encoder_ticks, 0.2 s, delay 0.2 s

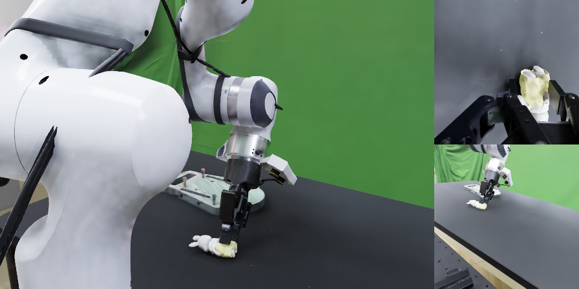R joints 19 35 -1 -114 1 116 -92, 419 137 26, -52 -17 -83, -79 -27 55, 40. Camera -213 -379 488, 72 62 -30, 65 -76 0
2260,2445,2042,748,2061,3372,1004,40

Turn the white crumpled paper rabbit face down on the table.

2254,2309,2048,559,2063,3626,1000,47
